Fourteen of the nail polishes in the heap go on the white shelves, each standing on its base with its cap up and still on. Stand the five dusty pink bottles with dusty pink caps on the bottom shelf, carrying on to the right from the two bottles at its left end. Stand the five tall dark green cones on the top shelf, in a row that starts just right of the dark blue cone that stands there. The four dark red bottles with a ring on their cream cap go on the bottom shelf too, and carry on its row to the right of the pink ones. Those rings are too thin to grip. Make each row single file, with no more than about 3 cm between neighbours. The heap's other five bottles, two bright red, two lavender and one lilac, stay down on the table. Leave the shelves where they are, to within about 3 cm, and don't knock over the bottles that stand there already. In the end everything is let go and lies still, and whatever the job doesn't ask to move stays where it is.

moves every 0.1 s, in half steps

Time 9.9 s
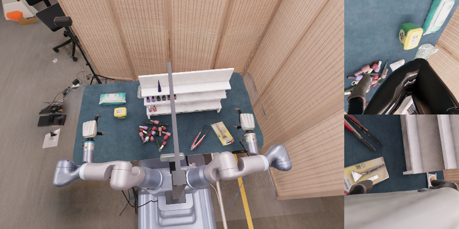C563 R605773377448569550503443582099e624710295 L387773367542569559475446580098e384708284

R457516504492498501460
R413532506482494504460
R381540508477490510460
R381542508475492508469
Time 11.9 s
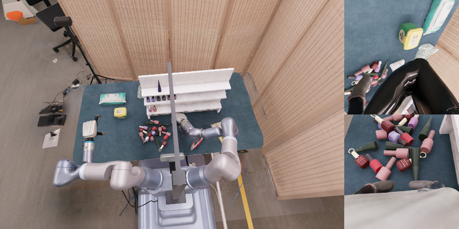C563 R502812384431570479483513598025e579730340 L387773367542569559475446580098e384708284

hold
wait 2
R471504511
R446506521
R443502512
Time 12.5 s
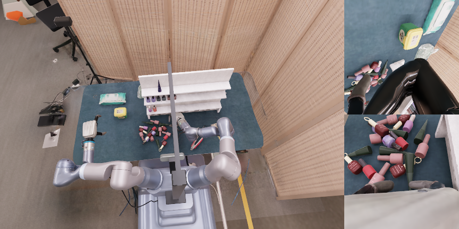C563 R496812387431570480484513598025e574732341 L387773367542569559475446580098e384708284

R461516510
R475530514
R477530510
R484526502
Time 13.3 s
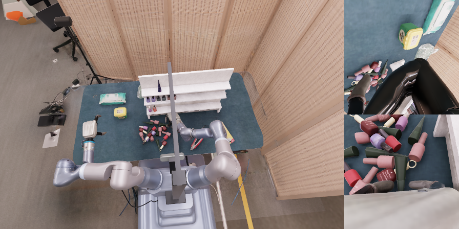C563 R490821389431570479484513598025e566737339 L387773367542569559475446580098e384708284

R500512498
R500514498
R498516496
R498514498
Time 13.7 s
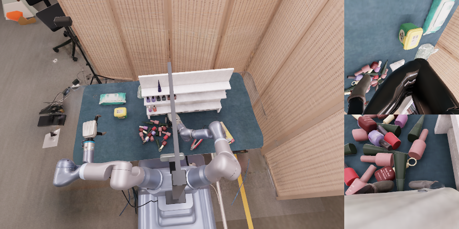C563 R490823389431570480484513598025e565738338 L387773367542569559475446580098e384708284

R500508498498500500475
R500502498498500500475e496494504
R500500498500500500489
R500500500500500500489
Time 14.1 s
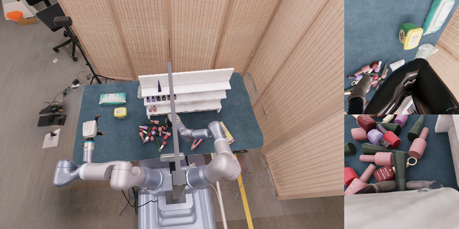C563 R490824389431570479484513598014e564738339 L387773367542569559475446580098e384708284

R500500500500500500489
hold
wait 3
R500472500502498498490
R500444498
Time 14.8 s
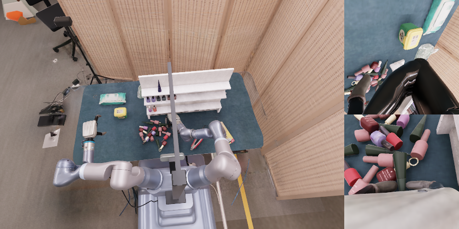C563 R490821388432570479483513598014e565736340 L387773367542569559475446580098e384708284

R502410502517490492490
R506392503530482485490
R504390502542474478490
R505398507549470477490
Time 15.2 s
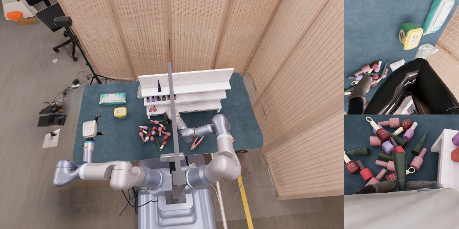C563 R491801388444581486469495595014e568725344 L387773367542569559475446580098e384708284

R505406507549468475490
R507410509549468475490
R503410510549468475490
R503412508549468475490
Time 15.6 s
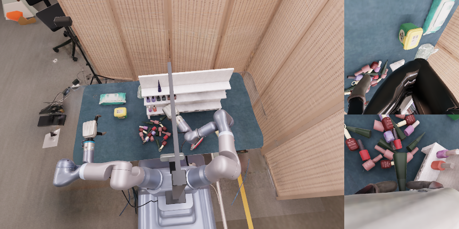C563 R492784389461592505446473580014e570715347 L387773367542569559475446580098e384708284

R503412510549466477490
R505414511549466477490
R505412511549468475490
R503412508549468475490
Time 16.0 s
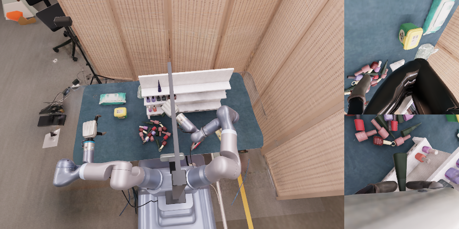C563 R493767391474592529424462553014e573703347 L387773367542569559475446580098e384708284

R503412508549466475490
R503416508547466474490
R503416508547466474490
R503416508549466473490
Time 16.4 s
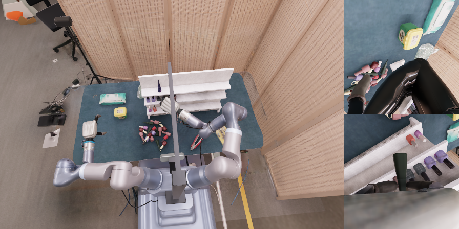C563 R494750393480583553409465521014e577690344 L387773367542569559475446580098e384708284

R503418512549466473490
R503418514549468475490
R504422518551468473490
R502426520549466473490
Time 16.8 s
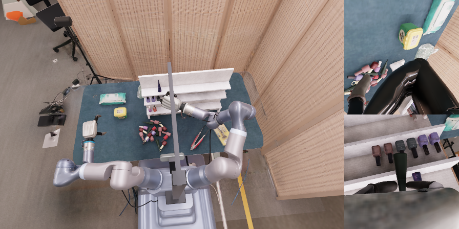C563 R495734396479565573402481489014e580679340 L387773367542569559475446580098e384708284

R499436534547468474490
R494444546545470476490
R489468555530480483490
R484488559517490492490
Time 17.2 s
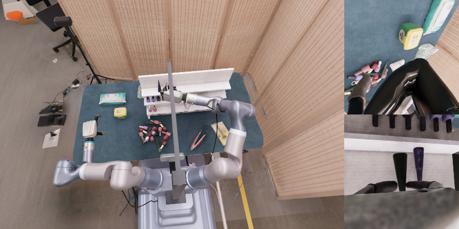C563 R494725407474549583404499471014e578676340 L387773367542569559475446580098e384708284

R485508547508494497490
R486514537
R490522521
R495524514
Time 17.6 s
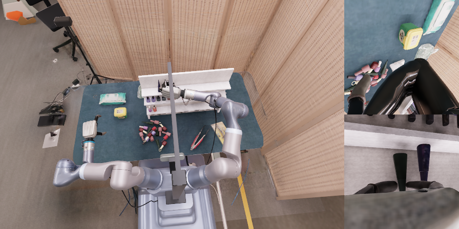C563 R492728414473547584405500469014e574682343 L387773367542569559475446580098e384708284

R497522506
R500518504
R500512500
R500506500
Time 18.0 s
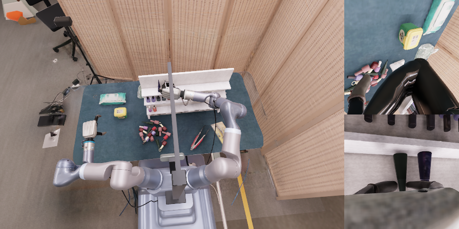C563 R492730414473547584405500469014e573685344 L387773367542569559475446580098e384708284

hold
hold
R500500498500500500515
R500500498500500500515
R500500500500500500511
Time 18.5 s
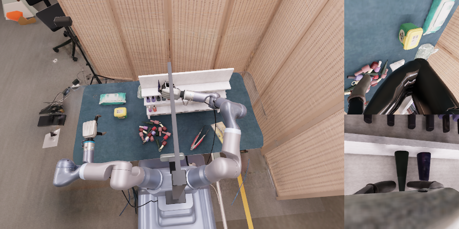C563 R492731414473547584405500469018e573685344 L387773367542569559475446580098e384708284

hold
hold
hold
R508500477
R515500453498502500500
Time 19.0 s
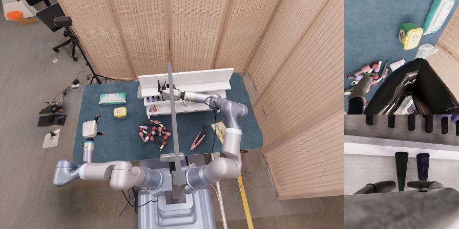C563 R493731411473547584405501469018e574683343 L387773367542569559475446580098e384708284

R513516433482510502500
R505532424470518503500
R487558428459524504512
R473574443453528505512
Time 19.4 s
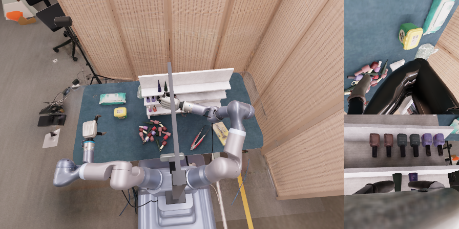C563 R492739397482563576402493483024e577679341 L387773367542569559475446580098e384708284

R461588448447528507508
R453594449447528507500
R446598453447528505500
R444602452447528505500
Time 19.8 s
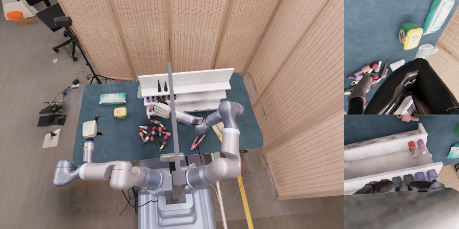C563 R483758388492586551401487507027e568685345 L387773367542569559475446580098e384708284

R442602452449528507500
R444604452449528507500
R444602456451528505500
R442602456451528505500
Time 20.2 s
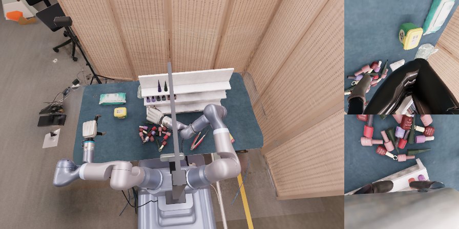C563 R472778380495598520406489532027e553696347 L387773367542569559475446580098e384708284

R442604454449526505500
R444604454449526505500
R454588459459522504500
R459572464465518505500
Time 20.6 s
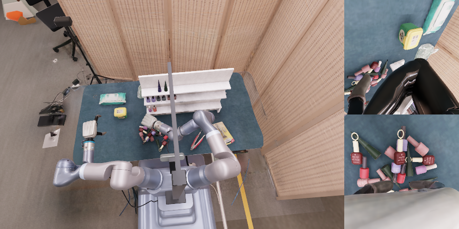C563 R462797372492599489413498550027e542707345 L387773367542569559475446580098e384708284

R478538480482510502500
R491512491494502499500
R496500496
hold
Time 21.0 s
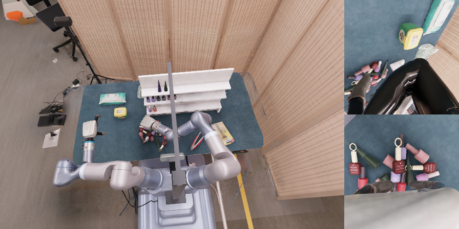C563 R460800371491598484415500552027e539710344 L387773367542569559475446580098e384708284

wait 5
R488514477
R477528451
R475530445
R481536464
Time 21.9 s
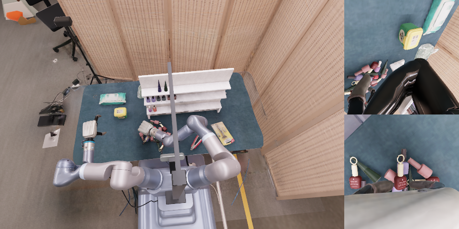C563 R457805362491598484415501552027e535714342 L387773367542569559475446580098e384708284

R488540479
R490540479
R497524490
R500520500
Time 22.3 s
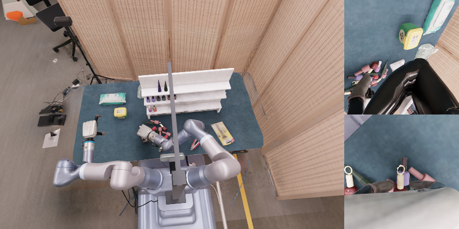C563 R455811359491598484415501552027e532720339 L387773367542569559475446580098e384708284

R502524504
R502526500
R502520498
R502512500
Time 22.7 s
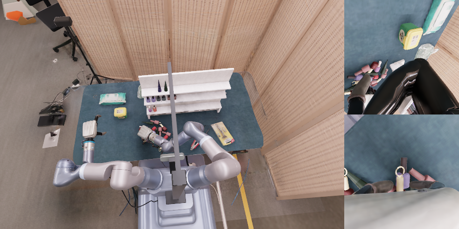C563 R455815359491598484415501552027e532723338 L387773367542569559475446580098e384708284

R502514502
R502516502
R502518500
R502516500
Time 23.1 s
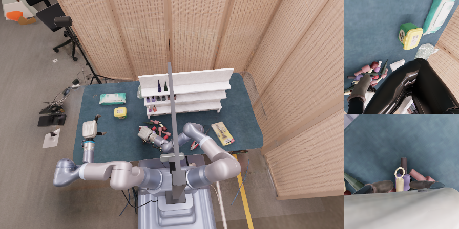C563 R455818359491598484415500552027e531725337 L387773367542569559475446580098e384708284

R502510500500500500469
R502504502500500500469e492496497
R502500502500500500491e492492499
R502500502502498500492
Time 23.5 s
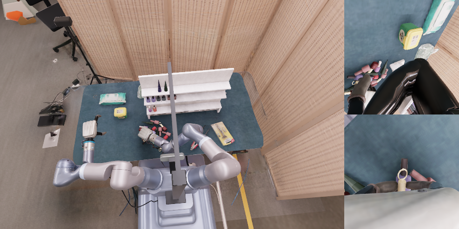C563 R455819359491598484415500552011e530725336 L387773367542569559475446580098e384708284

R502500502500500500492
R502500504500500500492
hold
hold
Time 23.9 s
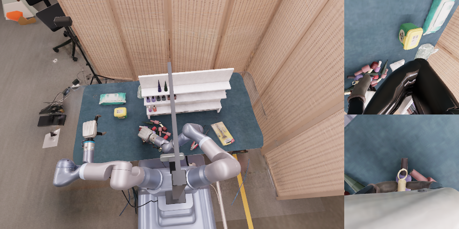C563 R455819359491598484414500552011e531725337 L387773367542569559475446580098e384708284

hold
hold
R502470502502502502492
R502442504
R518420518500516516492
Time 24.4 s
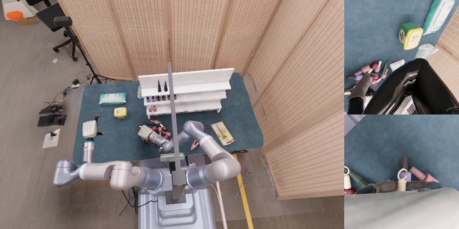C563 R456811359488598484416498554011e533722339 L387773367542569559475446580098e384708284

R538416526499530530492
R567438539498540538492
R578456544498542542492
R594474549498544544492
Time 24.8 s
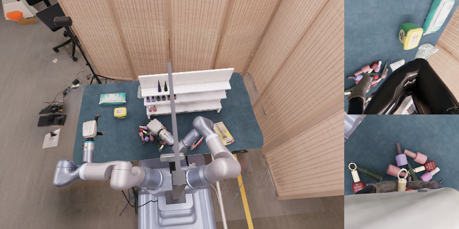C563 R469800366458590490437479574011e546724343 L387773367542569559475446580098e384708284

R598480550500546544492
R602486548498546542492
R598488544498544542492
R600490546498544542492
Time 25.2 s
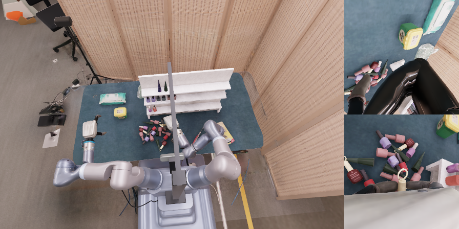C563 R489796377431572507473466590011e562736340 L387773367542569559475446580098e384708284

R600492546498544544492
R602492546498544542492
R602492544498544542492
R599490540500546542492
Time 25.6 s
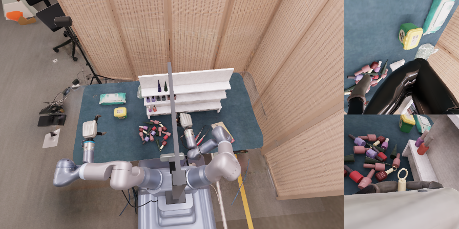C563 R509794386417547530513465593011e573744333 L387773367542569559475446580098e384708284

R599490536500546542492
R595492535498546542492
R595492539498546542492
R588492543498546542492
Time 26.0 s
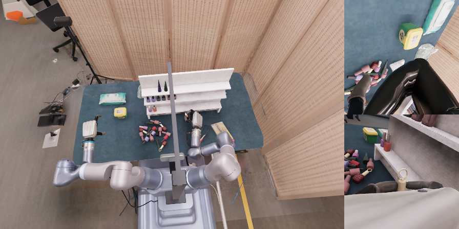C563 R528792394420522556552476582011e578749327 L387773367542569559475446580098e384708284

R586494547498546542492
R569494553498544542492
R556496560496542540492
R522498562497530528492
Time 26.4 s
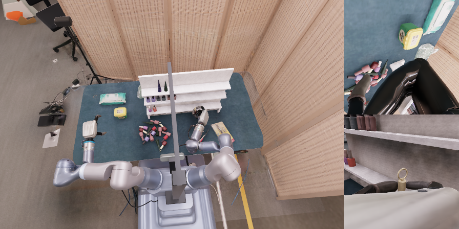C563 R542791406438503578578495562011e576752325 L387773367542569559475446580098e384708284

R494500564498516518492
R477502552499506510492
R478504542e461484526
R481510530e466484523
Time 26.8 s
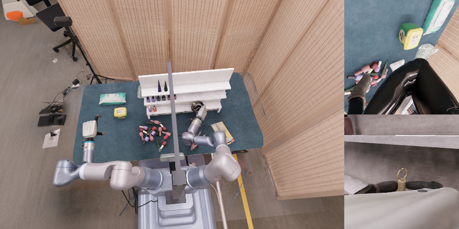C563 R540792416442500582582500558011e569750328 L387773367542569559475446580098e384708284

R484512525
R491514513
R489516505
R492510501
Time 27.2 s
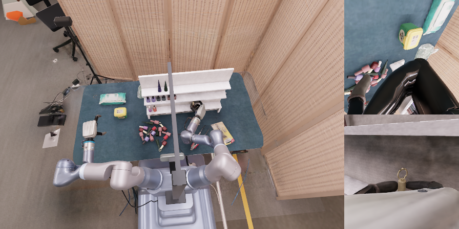C563 R539794419442500581581500558011e565750330 L387773367542569559475446580098e384708284

R492502499
R494500499
R496500500
R496500498
R496500498
R496500500
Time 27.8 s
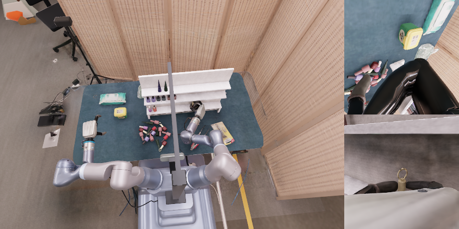C563 R539794419442500581581500558011e565750329 L387773367542569559475446580098e384708284

hold
hold
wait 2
R500500500500500500520
R500500500500500500520
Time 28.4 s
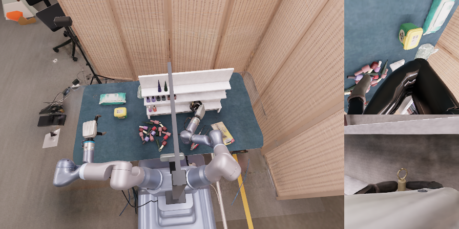C563 R538794419442500581581500558015e564750329 L387773367542569559475446580098e384708284

R500500500500500500513
R500500500500500500505
hold
hold
hold
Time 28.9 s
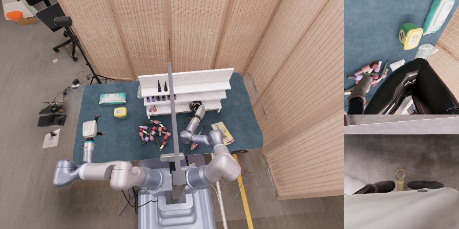C563 R538794419442500581581500558021e565750329 L387773367542569559475446580098e384708284

R516500475500498498500 L537526516490510497460
R533500453 L571552531478520494460
R550504437502492478500 L598568542473528493460
R547506430502484460500 L604572542471530493464
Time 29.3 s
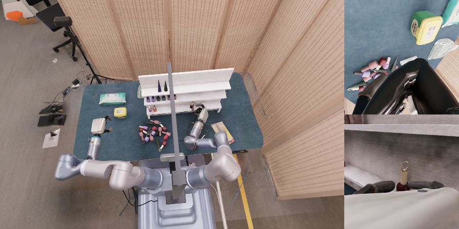C563 R543795409438505578578492563021e573751327 L401783373552574542485459590034e385708292

R530510439501480450500 L606574545471530491476
R513510453503476444500 L604574544471528493500
R498510464504474442500e505490509 L604574544471528493500
R493512467504474442500e501488512 L606574545471530493500
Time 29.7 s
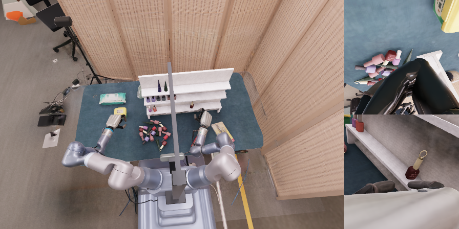C563 R545798399432531567557464574021e578750326 L422798382563576515501479598018e390711306

R489510471504472442500 L604576544470530495500
R489510473502472442500 L604576544472530495500
R488508477503476450500 L589564537476526496500
R488506479502478456500 L574556529482524498500
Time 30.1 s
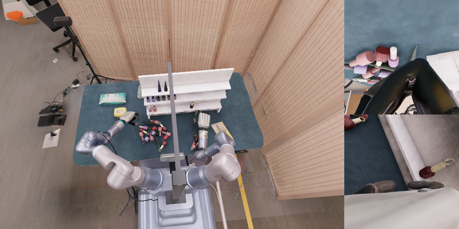C563 R543800394439556556525447581021e577748329 L440811390568573490518497598018e400717320

R493504487503488474500 L539532516492514501500
R498498498501496492500 L514514503498506504500
L498504500
Re509502495
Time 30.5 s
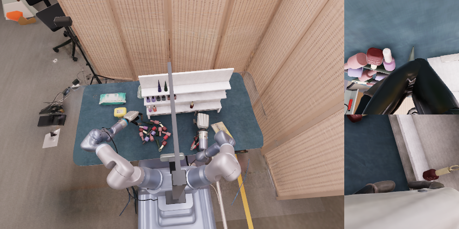C563 R542800393441560554518445582021e577747329 L444814392566573485522500597018e404719324

Re509504495
hold
hold
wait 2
L515514512502498502507
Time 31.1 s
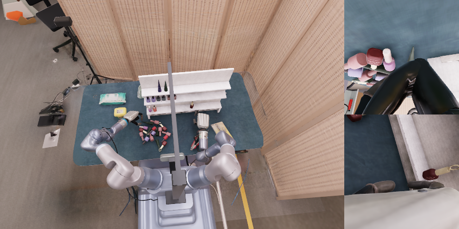C563 R542800393441560554518445582021e578747329 L443814392565574486522500598018e404720324

L528524521502498504507
L540526518500496502500
L525526510
L514526501
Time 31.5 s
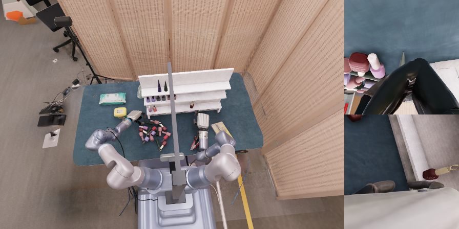C563 R542800393441560554518445582021e578747329 L448819395564576487520499598019e407724325

L504526498
L504522496
L504514496
L504512498
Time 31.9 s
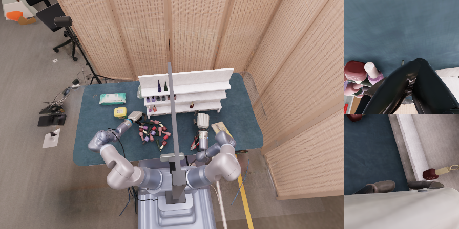C563 R542800393441560554518445582021e578747329 L448823395564576487520500598019e409728325

L502514498
L502518496
L502518496
L502510496500502500477
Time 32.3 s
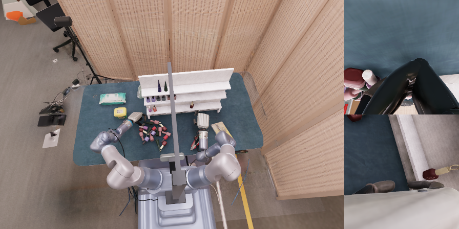C563 R542800393441560554518445582021e578747329 L448825395564576487520500598014e411730325

L504504496500502500477
L504502498500500500494
hold
L504500498
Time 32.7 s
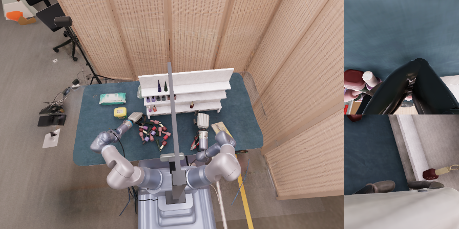C563 R542800393441560554518445582021e578747329 L448826395564576487520500598007e411730325

L504500498
hold
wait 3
L492474501
L484448502502500500496
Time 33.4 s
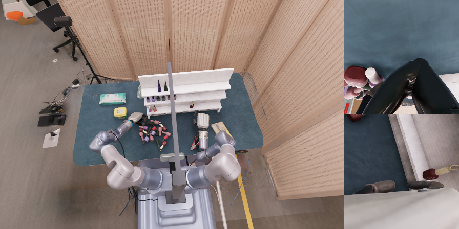C563 R542800393441560554518445582021e578747329 L448823394564576486521500598007e409727325

L486406501513502513496
L497382492520504526496
L528372483524504526496
L523418486514502517496
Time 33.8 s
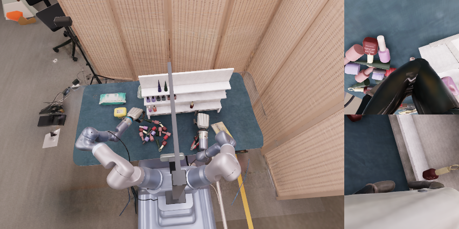C563 R542800393441560554518445582021e578747329 L449803392547588495527491596007e401708323

L540418478516504520496
L552400483526508539496
L582378488528510539496
L586382500526512541496
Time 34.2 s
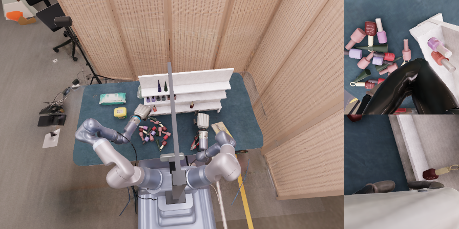C563 R542800393441560554518445582021e578747329 L460784389522597508537484592007e409694329

L586386506526512543496
L589386517526514543496
L594386523524514541496
L594386527524514541496
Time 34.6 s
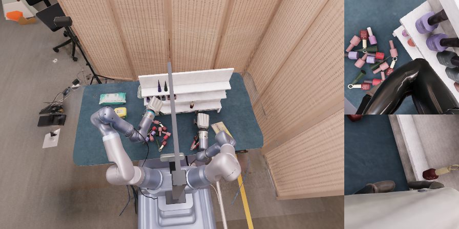C563 R542800393441560554518445582021e578747329 L476763392491597524550484585007e431680336

L596386527524516541496
L596384525526516543496
L596384521526516543496
L597386519526518545496
